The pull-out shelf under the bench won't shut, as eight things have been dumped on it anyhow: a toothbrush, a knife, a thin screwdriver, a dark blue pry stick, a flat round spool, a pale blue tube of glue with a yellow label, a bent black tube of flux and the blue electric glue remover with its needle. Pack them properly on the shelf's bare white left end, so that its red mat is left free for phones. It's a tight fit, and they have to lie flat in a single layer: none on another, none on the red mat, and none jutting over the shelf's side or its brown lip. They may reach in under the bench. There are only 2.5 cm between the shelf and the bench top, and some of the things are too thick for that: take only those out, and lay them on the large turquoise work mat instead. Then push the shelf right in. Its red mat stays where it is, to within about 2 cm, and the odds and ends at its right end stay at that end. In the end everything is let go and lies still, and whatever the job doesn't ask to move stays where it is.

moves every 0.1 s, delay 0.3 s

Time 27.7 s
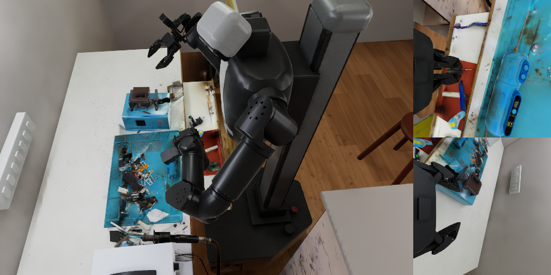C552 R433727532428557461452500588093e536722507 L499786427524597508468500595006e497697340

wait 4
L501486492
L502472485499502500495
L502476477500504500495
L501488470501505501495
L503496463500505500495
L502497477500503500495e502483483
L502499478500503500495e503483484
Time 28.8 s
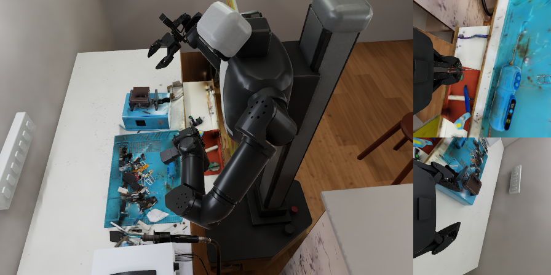C552 R433727532428557461452500588093e536722507 L500779420524597507471501596006e498692334

L503500471501505501495
L504502463500505501495
L503500476500503500495
L502500477500504500495
L503501471500505500495
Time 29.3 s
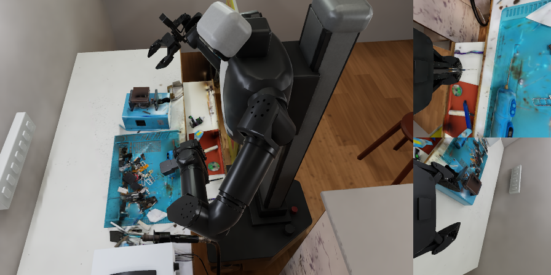C552 R433727532428557461452500588093e536722507 L502779404525597505479500598006e502684323

L502503464499505500495
L501501478
L500502483500502501495
L501504484501503501495
L502505482
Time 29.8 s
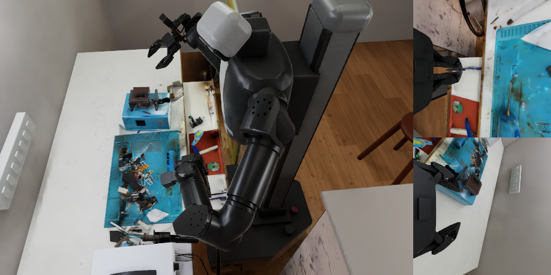C552 R433727532428557461452500588093e536722507 L504780390525597503487501599006e509678316

L500503486500502500495
L500505493
L498508498
L500508500
L501506501
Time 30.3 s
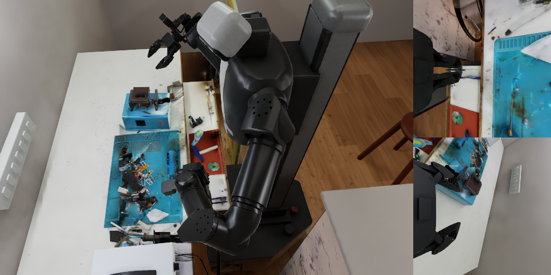C552 R433727532428557461452500588093e536722507 L504782382525597502490500600006e512676312

L501505502
L500503502
L500503502
L500504502
L500504503
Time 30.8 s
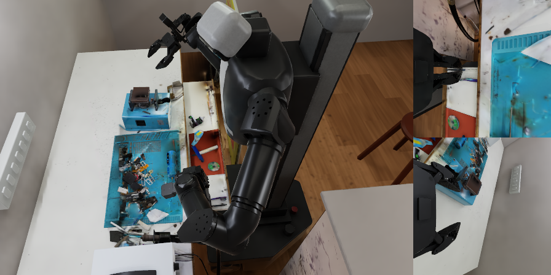C552 R433727532428557461452500588093e536722507 L504786381525597502490500600006e512677313

L500502503500501500514
L500500503500501500506
L500499503
L500499502
L500499502
